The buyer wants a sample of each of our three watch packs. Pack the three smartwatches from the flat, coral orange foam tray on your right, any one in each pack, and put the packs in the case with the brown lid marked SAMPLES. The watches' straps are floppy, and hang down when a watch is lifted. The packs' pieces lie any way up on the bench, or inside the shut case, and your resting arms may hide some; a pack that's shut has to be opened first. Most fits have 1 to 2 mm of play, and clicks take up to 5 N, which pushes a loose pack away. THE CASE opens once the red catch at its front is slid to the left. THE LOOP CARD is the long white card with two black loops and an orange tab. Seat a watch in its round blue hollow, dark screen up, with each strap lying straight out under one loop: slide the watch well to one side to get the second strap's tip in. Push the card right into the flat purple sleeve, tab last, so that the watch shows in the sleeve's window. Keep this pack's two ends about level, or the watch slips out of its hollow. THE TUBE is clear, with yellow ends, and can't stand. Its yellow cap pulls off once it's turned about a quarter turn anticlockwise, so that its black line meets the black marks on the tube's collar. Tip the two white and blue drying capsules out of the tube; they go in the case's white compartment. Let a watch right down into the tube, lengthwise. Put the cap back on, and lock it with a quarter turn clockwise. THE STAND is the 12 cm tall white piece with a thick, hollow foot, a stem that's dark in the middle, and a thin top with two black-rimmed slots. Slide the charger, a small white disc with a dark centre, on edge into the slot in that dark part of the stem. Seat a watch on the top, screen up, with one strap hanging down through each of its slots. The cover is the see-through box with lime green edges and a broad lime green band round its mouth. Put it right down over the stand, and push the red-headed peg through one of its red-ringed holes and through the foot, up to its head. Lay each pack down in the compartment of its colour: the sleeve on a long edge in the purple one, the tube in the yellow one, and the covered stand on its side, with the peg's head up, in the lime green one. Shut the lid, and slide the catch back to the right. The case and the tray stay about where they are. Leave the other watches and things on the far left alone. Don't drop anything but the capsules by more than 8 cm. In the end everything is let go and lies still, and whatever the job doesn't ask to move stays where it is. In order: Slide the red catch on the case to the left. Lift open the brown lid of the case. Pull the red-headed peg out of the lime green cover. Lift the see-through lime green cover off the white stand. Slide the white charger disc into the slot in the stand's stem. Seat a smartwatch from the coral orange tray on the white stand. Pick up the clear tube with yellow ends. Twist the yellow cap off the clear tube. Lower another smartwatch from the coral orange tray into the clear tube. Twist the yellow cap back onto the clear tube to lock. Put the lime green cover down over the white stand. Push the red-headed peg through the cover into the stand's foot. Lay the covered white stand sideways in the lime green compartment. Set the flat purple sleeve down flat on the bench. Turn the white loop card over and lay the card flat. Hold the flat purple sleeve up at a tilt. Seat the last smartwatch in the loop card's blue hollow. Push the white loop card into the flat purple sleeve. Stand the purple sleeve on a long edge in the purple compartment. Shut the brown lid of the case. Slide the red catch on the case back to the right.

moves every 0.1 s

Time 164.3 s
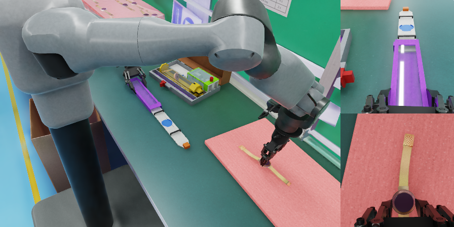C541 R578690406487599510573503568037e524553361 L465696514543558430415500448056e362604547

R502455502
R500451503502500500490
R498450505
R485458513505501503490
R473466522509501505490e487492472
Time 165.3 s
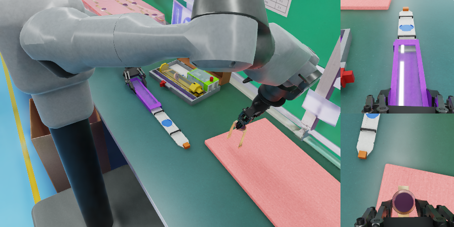C541 R553662423474591532575499566037e515544341 L465696514543558430415500448056e362604547

R457497529510502507490
R455499529510502508490
R455501529511501508490e495517484
R454505528510501507490e496520485
R454506527510502507490
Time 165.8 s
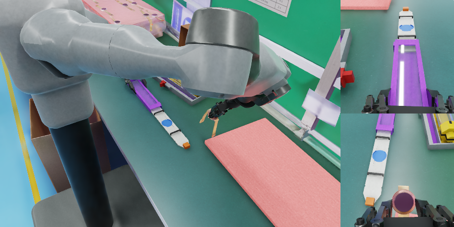C541 R531662438465580548578497563037e513550334 L465696514543558430415500448056e362604547

R453507526510502508490
R453508525510502508490
R452510524510502508490
R451511523510502508490
R454511519509502507490
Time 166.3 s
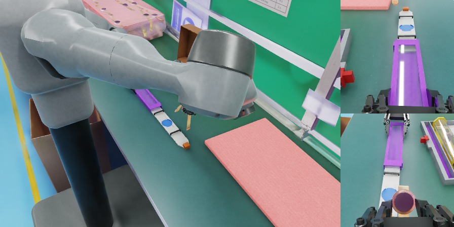C541 R509666450458565563581495559037e513557333 L465696514543558430415500448056e362604547

R458511517508501506490
R467508512506501505490
R474507509504500504490
R486503505503500502490
R494502502e500505499
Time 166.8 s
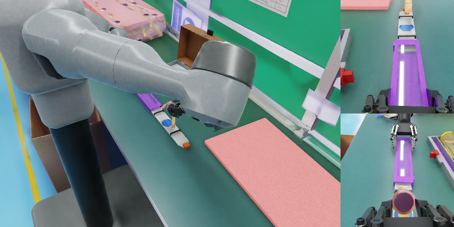C541 R497669455456557569582495557037e514561333 L465696514543558430415500448056e362604547

hold
hold
hold
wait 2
R500505500501500501490
R500511500502500501490
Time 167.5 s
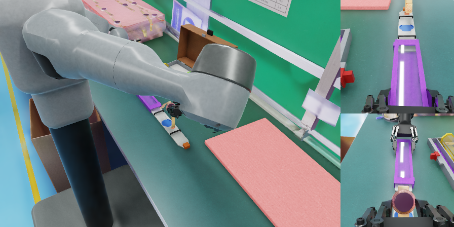C541 R497670455455556570582495557037e514562334 L465696514543558430415500448056e362604547

R499514502503500502490
R496513505504500503490
R494512510504500503490
R492511512505500503490
R491510515506500504490
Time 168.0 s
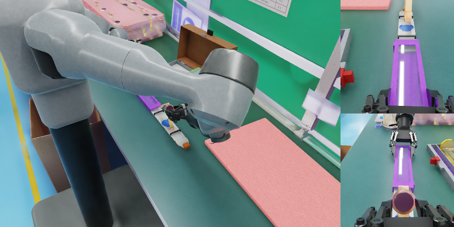C541 R495674460453547575583494556037e517568340 L465696514543558430415500448056e362604547

R489509517506500505490
R488512519507499505490
R487515519509499505490e505534518
R489521515507500505490e502537514
R490523512505500504490
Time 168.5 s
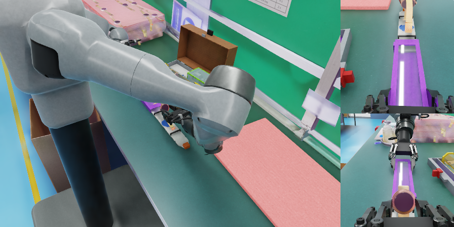C541 R490680468449532580583493555037e520580347 L465696514543558430415500448056e362604547

R493522509502500502490
R494521507e497524505
R499516500498500499490e494517495
R503512494497500499490
R509507488497500498490
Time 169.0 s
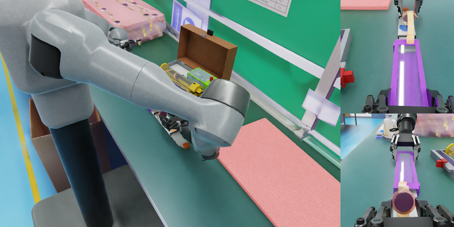C541 R489688468449534579582494556037e519587348 L465696514543558430415500448056e362604547

R511505485497500498490
R512503483e491501482
R512503483e490504480
R513503483499502499490
R512504483
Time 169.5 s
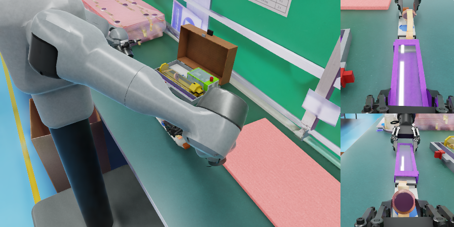C541 R494689460450537578582494556037e516587342 L465696514543558430415500448056e362604547

R511503484
R511503484
R507504490494501497490e493498486
R502504497489501494490e494492486
R498496506486500491490
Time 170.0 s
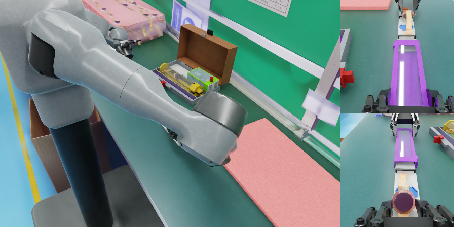C541 R497692455453549573583495556037e514585337 L465696514543558430415500448056e362604547

R498497506483499490490
R498498507482499489490
R497498507482499488490
R496498508483499489490
R495498509484499490490
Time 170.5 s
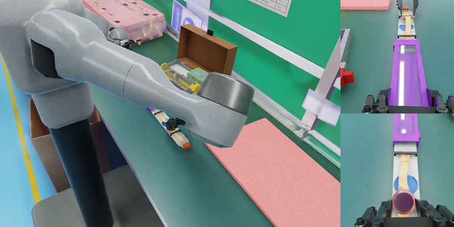C541 R497695456466579551583499556037e517578340 L465696514543558430415500448056e362604547

R494498509488498492490
R494497509491498493490
R496498506495499496490
R496496506
R500498503
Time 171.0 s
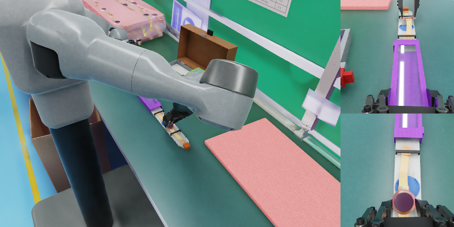C541 R495695457472587541582499558037e521576348 L465696514543558430415500448056e362604547

R500499502
R500499502
R500499502
R500499502
hold
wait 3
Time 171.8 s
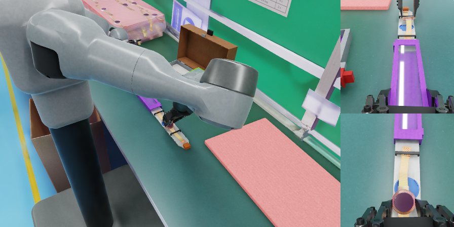C541 R495695458472587541582499558037e521576349 L465696514543558430415500448056e362604547

R500501502495500497490
R499503505490500495490
R494501512488498493490
R493501514486497491490
R491500516488497492490e515470573
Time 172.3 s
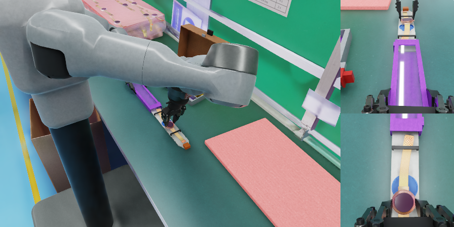C541 R495696460482596523582502557037e525574364 L465696514543558430415500448056e362604547

R491501517490498494490e510453583
R500503508492497494490
R502503506495497495490
R500504501497499498514e499491520
R500502500499500499514e499494511
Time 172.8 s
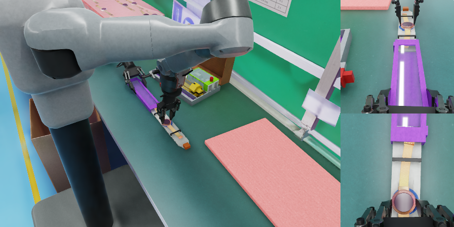C541 R493697464488598514581502558043e527562387 L465696514543558430415500448056e362604547

R502501499499500499511
R501501499
hold
R501501498
hold
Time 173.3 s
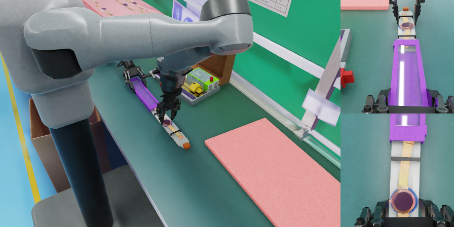C541 R494698464488598513581502558049e527561388 L465696514543558430415500448056e362604547

hold
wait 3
R502500501
R503500502
R504500503e497484513
R504500503e496479518
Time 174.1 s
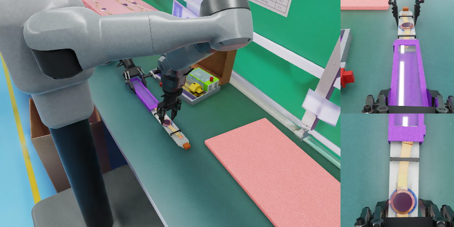C541 R494698464487598513582503558049e527559390 L465696514543558430415500448056e362604547

R506500501
R503500501
hold
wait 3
R499490497
R498480494501500501500
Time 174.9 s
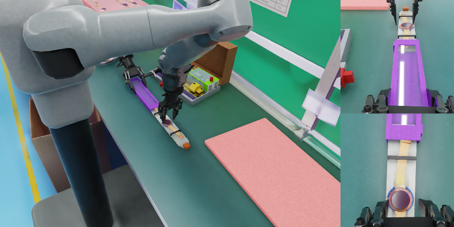C541 R495696464488598513581502558049e526555390 L465696514543558430415500448056e362604547

R505480481506500504500e497471470
R515485470511501506500e497473450
R528492451512503507500
R530494447514504510500
R532496444515506511494
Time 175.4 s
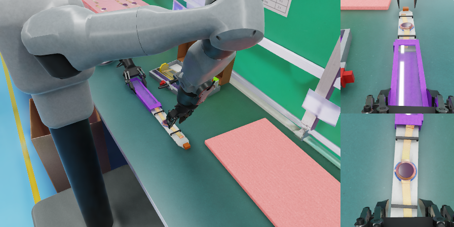C541 R502689448474590534580501559049e523548363 L465696514543558430415500448056e362604547

R535496445516506511494
R534496447515506510492e470522420
R534497449514506509500e470526434
R525504465512506508500
R516514475508505506500
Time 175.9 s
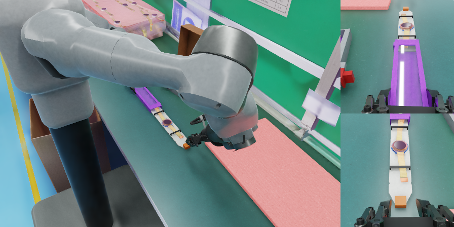C541 R516687429463574557584500555041e513556334 L465696514543558430415500448056e362604547

R502517491504502503500
R496517502
R493509505
R495503502
R498501500
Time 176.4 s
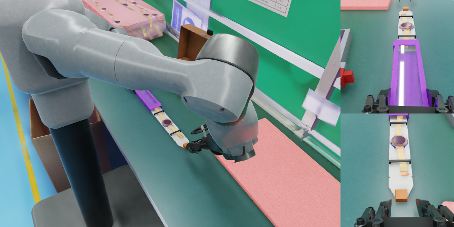C541 R515692428463572559585500553041e515559335 L465696514543558430415500448056e362604547

hold
hold
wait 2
R497506505
R494512510
R491515511
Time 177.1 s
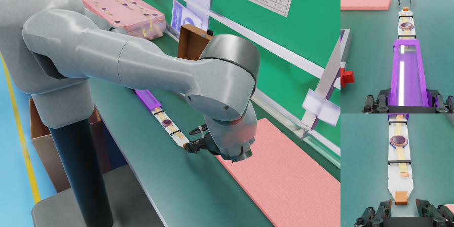C541 R514695431463572559585499553041e516561338 L465696514543558430415500448056e362604547

R491514510
R495508506499499501468
R498503502499499501468
R501501500500500500477
R500501499500500500488
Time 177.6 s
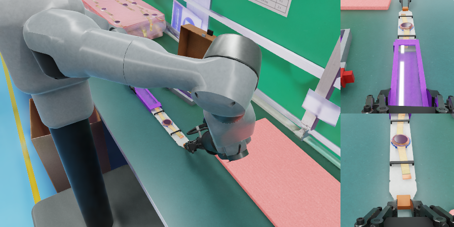C541 R512697433462572558584500554022e518562341 L465696514543558430415500448056e362604547

R500501499500500500488
R500501499500501500488
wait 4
R497500505
R494499510
R491498514
R491497516
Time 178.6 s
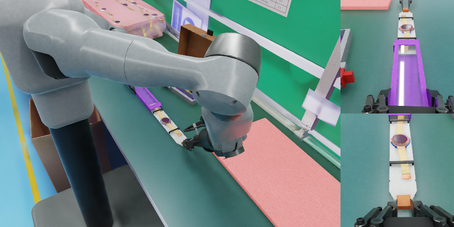C541 R510697436463572558585500553022e519562343 L465696514543558430415501448056e362604547

R489496520500500500490
R487496524
R484496529
R482497533
R480497535
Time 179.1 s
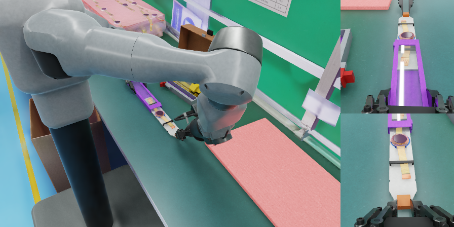C541 R503697448463573558585501553022e522563350 L465696514543558430415501448056e362604547

R480498535e507508518
R480498534e506509517
R480498534
R480497534
R480497534
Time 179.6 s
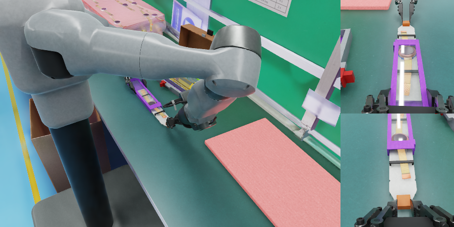C541 R494697463463573558585501553022e525567360 L465696514543558430415501448056e362604547

R480498535
R480498535
R482498531
R484498527e502510517
R488498520e501509511
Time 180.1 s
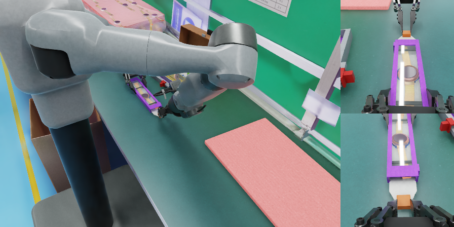C541 R486696477463573558585501553022e527570371 L465696514543558430415500448056e362604547

R491499515
R494499512
R494499512
R496499508
R498499505
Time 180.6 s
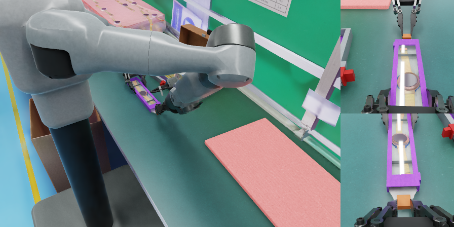C541 R484696481463573558585500553022e527572374 L465696514543558431415500448056e361604547

R498499504 L501500498
R498499504 L501499498
R498499504 L501499497
R498499503 L501500497
R498499503 L501500497
R498499503 L501499497
R498499503500500500519 L501499497
R498499503500500500519 L501500497
R499499502500499500516 L502500497
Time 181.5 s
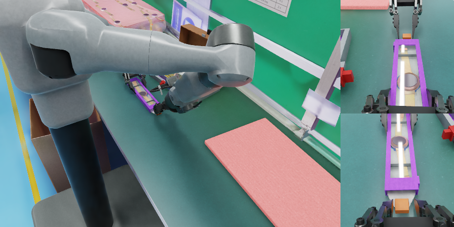C541 R483696482463572558585500553037e527572374 L464696514542558430414500448056e362604547

R500499500500500500505
hold
hold
R504490493
R509480486
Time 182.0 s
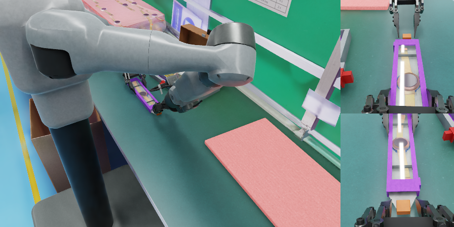C541 R483694481463572558584501554039e527570373 L465696513542558430414500448056e361603547

R518470486498500503500 L500487501
R522464491497500506500 L500475501
R528459498497501507500 L508468496505500490490
R530459500497501507500 L515469488510500481490
R531459502497501507500 L515475479513501477490
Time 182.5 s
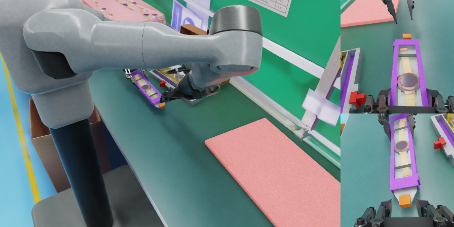C541 R491676476452570552583516554039e526559365 L469685513553557438417521448056e355597548

R530459502497501508500e497487491 L517478477514501475490
R530459502497500508500e497490494 L517479476514501474490
R530460501497501508500 L517480477514500474490
R529460502497501508500 L517480477514500475490e488504493
R528460501497500508500 L516481478514500475490e490511491
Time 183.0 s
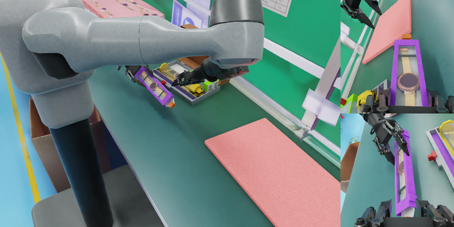C541 R503657475440565547578534553039e525554364 L479676504577543453438569462056e349594546

R520470507496500508500 L517481480512500476490
R513480512496500508500 L515483481512500478490
R498501514498500504500 L513487486509500482490
R490518514 L509489488506500486490
R481524511 L505496496504499493490
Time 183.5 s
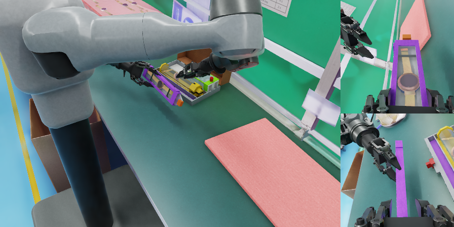C541 R505654481436562545576542550039e526554371 L486669496588524459464590476056e348601543

R480523511
R482521510
R483519509
R489511505
R494504501
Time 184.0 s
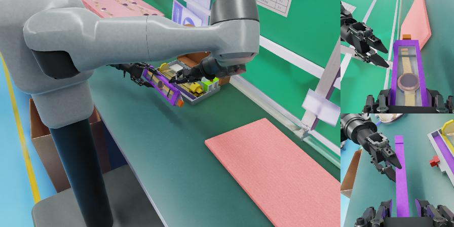C541 R498662484435562545575542551039e527559376 L486669496588523459465591477056e347601542

hold
hold
R493505505
R487511510501499500500
R483513510
R484514509
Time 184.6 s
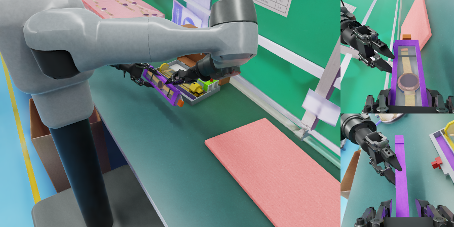C541 R494666488435561545575542551039e527561379 L486669496588523459465591476056e347601542

R486512508
R487510507
R492506504500499500468
R496502502500499500468
R499500501500500500477
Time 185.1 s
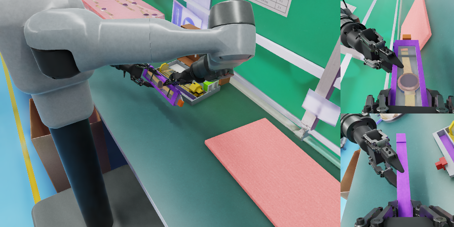C541 R490669490435561545575542552020e527563382 L486669496588523459465591477056e347601542

R500500500500500500489
R500500500500500500489
R500500500500500500489
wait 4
L500500500500500501520
L500500500500500501520
L500500501500500500517
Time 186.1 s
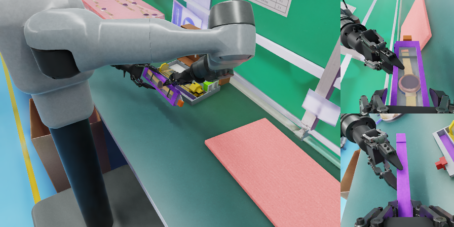C541 R490669490435561545575542552020e527563382 L486669496588523459465591476072e347601542

L500501502500500500505
L500502502
L500501501
L489498506
L479495511
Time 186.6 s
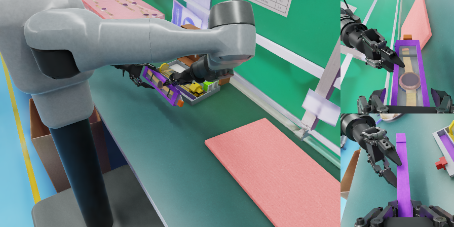C541 R490669490435561545575542552020e527564383 L483668498588523459465591477075e347597543

R505502512502497497490 L476484515496497502500
R508505524504495494490 L479472514492493503500
R512507541506493491490 L496456509487488506479
R513509549507492490490 L511447503482484508479
R516510556507494490490 L520442500480483506485
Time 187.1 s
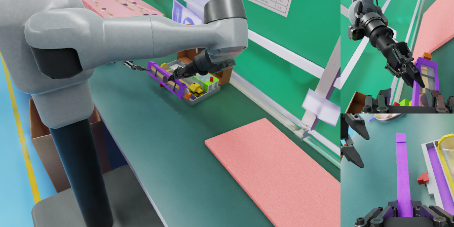C541 R496672506439565545574527562020e526567396 L481651507593525474465579450056e343579547

R516512558506496491490 L521447503480482506500
R513515549504497494490 L523456510481481505500
R509517539503498496490e488528533 L525460513482481504500
R506520526e490528522 L528467519482480504500
R503518519 L530469521481480503500
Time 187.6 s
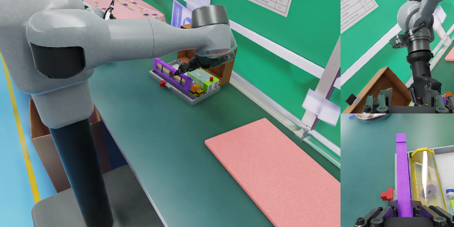C541 R502679525443568546573517566020e521576412 L493633517595531500483552416055e345579547

R501511509 L532475526481480502500
R500504504 L533479530482479502500e516564490
L535486534482479503500e527574487
Re500507496 L536489537481478503500
Re501508495 L538494541482478504500
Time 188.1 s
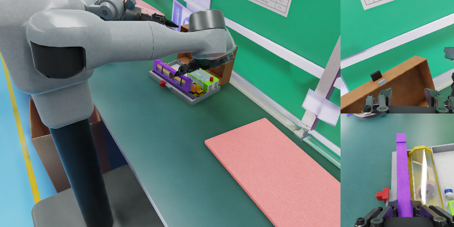C541 R502681527443568546573517566020e520580414 L509628533587542524516521404055e359607544

L540497540482479505500e563526504
R502501498 L541503541482479507500e568491521
R502501499 L541506542484480510500
L541510537486481513500
L540511534487481516500
